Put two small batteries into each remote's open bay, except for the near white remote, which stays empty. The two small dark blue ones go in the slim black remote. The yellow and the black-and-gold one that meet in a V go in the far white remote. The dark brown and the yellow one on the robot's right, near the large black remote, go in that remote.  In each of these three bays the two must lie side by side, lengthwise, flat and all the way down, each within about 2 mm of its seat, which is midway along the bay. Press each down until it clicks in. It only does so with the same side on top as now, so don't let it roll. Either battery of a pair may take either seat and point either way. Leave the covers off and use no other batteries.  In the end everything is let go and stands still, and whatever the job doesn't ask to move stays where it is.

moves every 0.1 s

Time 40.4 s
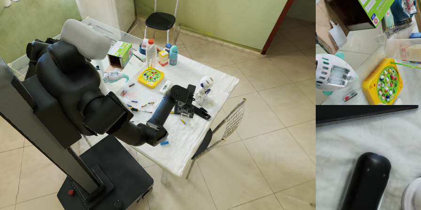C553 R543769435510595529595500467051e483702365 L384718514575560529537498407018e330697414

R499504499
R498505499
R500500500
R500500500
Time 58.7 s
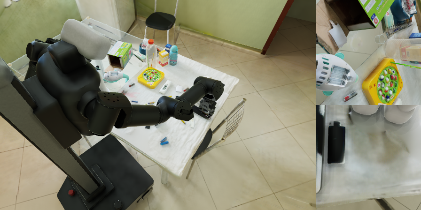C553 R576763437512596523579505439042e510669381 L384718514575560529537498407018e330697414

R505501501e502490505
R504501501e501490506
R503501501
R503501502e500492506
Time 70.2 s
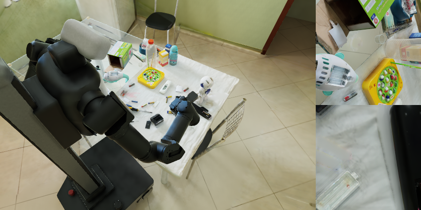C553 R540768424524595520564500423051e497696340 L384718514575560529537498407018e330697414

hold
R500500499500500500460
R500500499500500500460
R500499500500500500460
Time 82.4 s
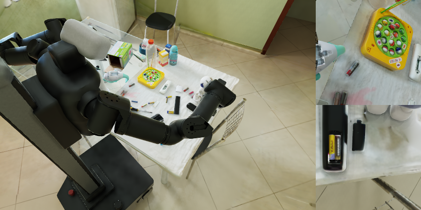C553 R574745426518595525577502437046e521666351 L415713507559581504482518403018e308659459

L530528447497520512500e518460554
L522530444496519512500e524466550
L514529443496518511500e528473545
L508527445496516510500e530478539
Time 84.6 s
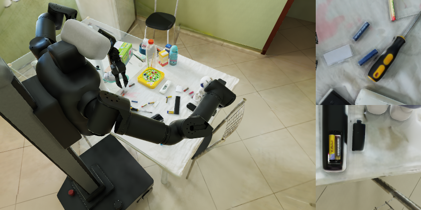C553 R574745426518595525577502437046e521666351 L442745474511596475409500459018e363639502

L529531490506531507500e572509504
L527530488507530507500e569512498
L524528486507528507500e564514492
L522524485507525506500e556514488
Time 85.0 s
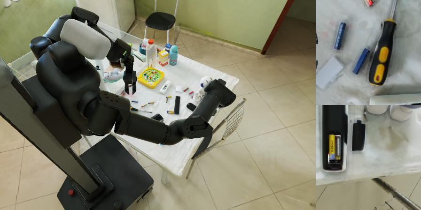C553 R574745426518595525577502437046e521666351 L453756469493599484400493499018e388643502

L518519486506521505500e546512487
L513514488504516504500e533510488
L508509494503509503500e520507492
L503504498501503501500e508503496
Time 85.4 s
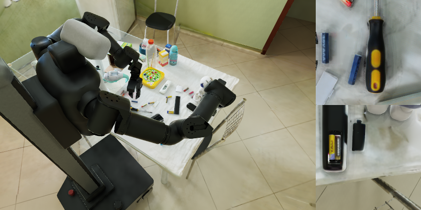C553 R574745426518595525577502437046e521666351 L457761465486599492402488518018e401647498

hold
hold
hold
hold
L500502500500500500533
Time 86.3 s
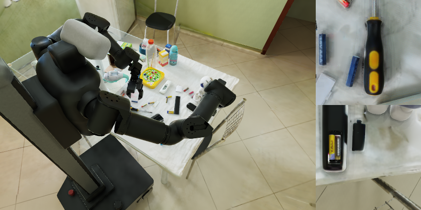C553 R574745426518595525577502437046e521666351 L457762465487599491402488518051e401647497

L500503498
L500504498
L500505498
L500505499
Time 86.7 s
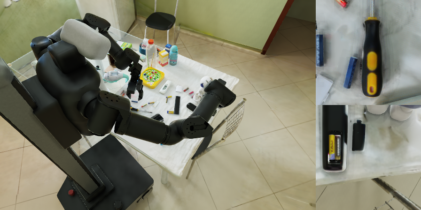C553 R574745426518595525577502437046e521666351 L457763464487599491402488518051e402648497

L499504499
L499503499
L500504498
L500504498
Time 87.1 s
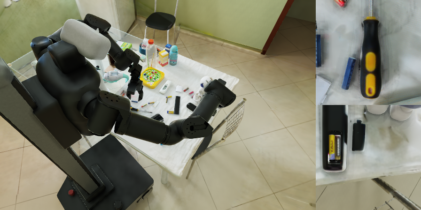C553 R574745426518595525577502437046e521666351 L457764464487599491402488518051e402649497

L499504498
L499503499
L500504499
L500504500
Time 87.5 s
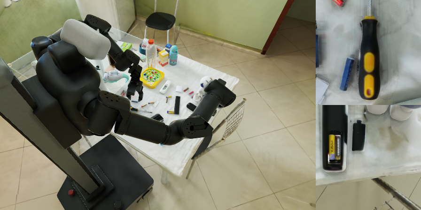C553 R574745426518595525577502437046e521666351 L457765463487599492402488518051e402649497

L500505500
L499505499
L499505499
L499504499
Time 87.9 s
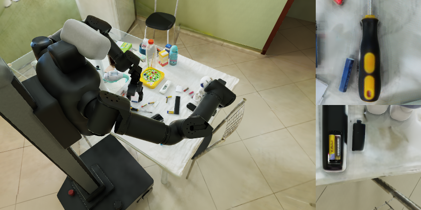C553 R574745426518595525577502437046e521666351 L457767464487599492402488518051e403650496

L500504499
L499505499
L499503499
L499503499
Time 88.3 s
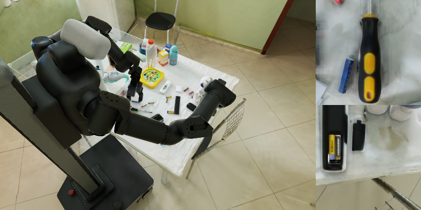C553 R574745426518595525577502437046e521666351 L457768464487599492402488518051e402651496

L500500500
hold
L500499500
hold
L500498500499500497500
L500498499499500493500
L499498499499500492500
L498498498498500493500
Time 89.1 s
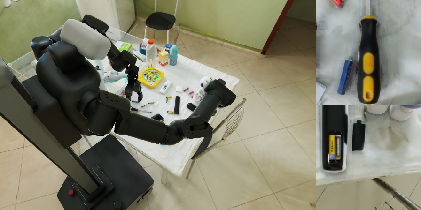C553 R574745426518595525577502437046e521666351 L458767463496599490402498518051e398650498

L499498500499500496500
hold
hold
hold
hold
L500501500
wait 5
L500502499
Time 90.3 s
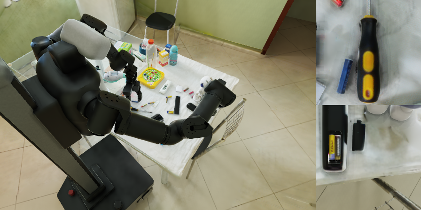C553 R574745426518595525577502437046e521666351 L457767463498599489402500518051e396650499

L500502499
hold
hold
hold
hold
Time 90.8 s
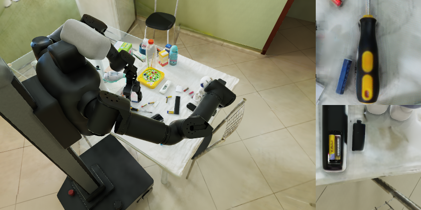C553 R574745426518595525577502437046e521666351 L457767463498599489402500518051e396650499

L500500500500500500460
L500500500500500500460
L500500500500500500460
L500500500500500500460
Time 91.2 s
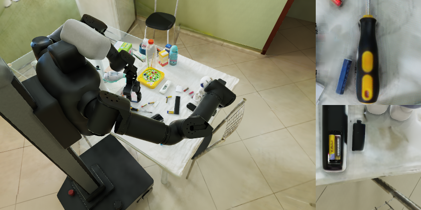C553 R574745426518595525577502437046e521666351 L457767463498599489402500518042e396650499

L500500500500500500460
L500500500500500500460
L500494500
L500488500
L498484499500494500490
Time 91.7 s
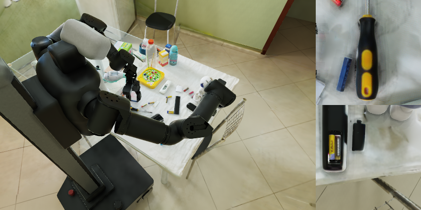C553 R574745426518595525577502437046e521666351 L457765463498599490401500517042e395649499

L497484498500488499490
L495488495499484499490
L495491494499482500490
L494492493499482500490
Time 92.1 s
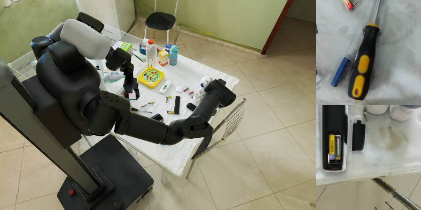C553 R574745426518595525577502437046e521666351 L454761462500599490400500493042e391650500

L495492492500482499490
L494493492500481500490
L494493491499481500490
L495492492499481499490
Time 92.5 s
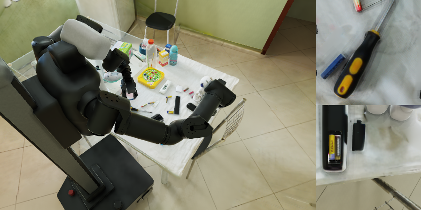C553 R574745426518595525577502437046e521666351 L452759460503600491405500468042e389654500

L495492492499481499490
L495492492499481499490
L496492492499481499490
L496492492499481499490
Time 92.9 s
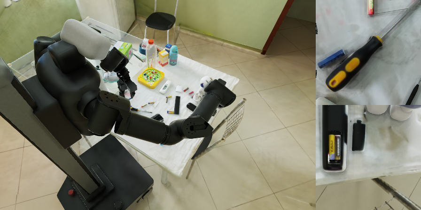C553 R574745426518595525577502437046e521666351 L449756459506600493420500440042e386663497

L496492492498481499490
L499495492498490499490
L504497497499497499490
L502498499
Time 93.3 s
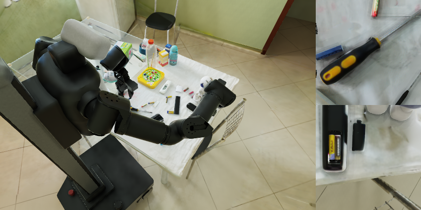C553 R574745426518595525577502437046e521666351 L448755456507599492428499431042e384670495

L501498501
L502498501
L502499501
hold
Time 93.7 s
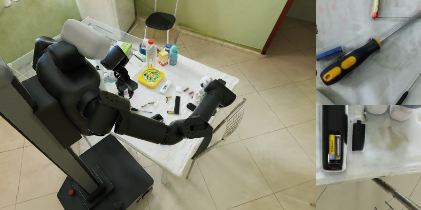C553 R574745426518595525577502437046e521666351 L448755457507599492428500430042e384669495

hold
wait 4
L495500496500498500490
L490500493500495500490
L490499494500494499490
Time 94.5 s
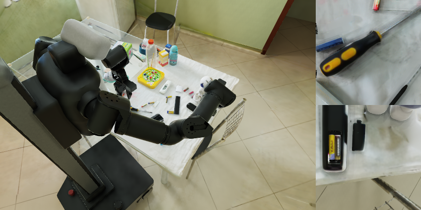C553 R574745426518595525577502437046e521666351 L445755454507599492430499428042e385668495

L493499497501495499490
L490501496500495501490e499499501
L489501494500494501490
L489501494500494500490
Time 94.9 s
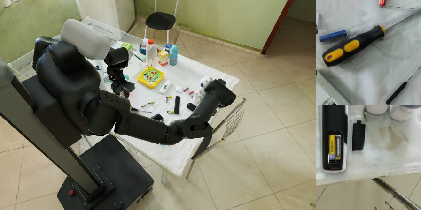C553 R574745426518595525577502437046e521666351 L442754452509599493436500423042e384669495

L487501493500494500490
L486501493500494501490e495494504
L487502493500494501490e497487507
L487503497501494501490
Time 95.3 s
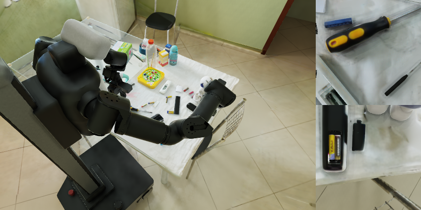C553 R574745426518595525577502437046e521666351 L438754448510599493443500418042e382668496

L485503494500494501490
L485503492500495500490
L484503491500495501490e494490505
L484503490500494501490e496488506
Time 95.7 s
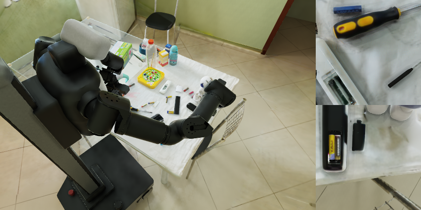C553 R574745426518595525577502437046e521666351 L433755445510599494451500413042e379667497

L485503494501495501490
L488502495
L489502494499497501490
L488503493500495500490
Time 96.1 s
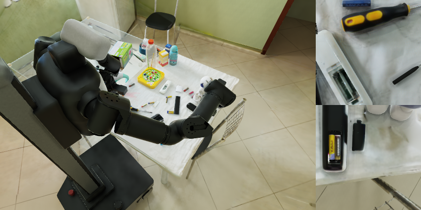C553 R574745426518595525577502437046e521666351 L429756443510599496457501410042e376666498

L484505491500494501490
L484505489499494501490
L485504491499495500490
L486503491499496501490
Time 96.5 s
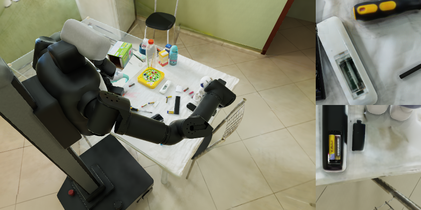C553 R574745426518595525577502437046e521666351 L424757440511599496465500406042e372667497

L488503493500496501490
L490503493500496500490
L489503493499497501490
L490503494499497501490
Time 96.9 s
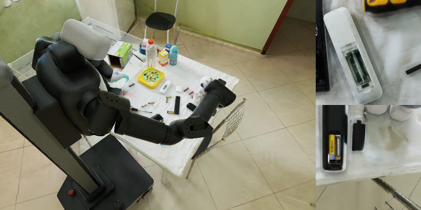C553 R574745426518595525577502437046e521666351 L421758438511599497470500405042e369669496

L492502495
L492502495500498500490
L493502496500498500490
L492502495500498501490
